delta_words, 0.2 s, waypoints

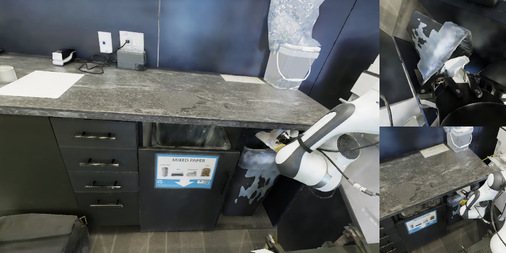R 481 475 661, 3 63 78, -65 -58 49, 43. Camera 344, 7 54 84, 99 -12 0

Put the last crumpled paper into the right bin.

R right 1 down 16 away 39 tipaway 7 ccw 3 tipright 2 close 39
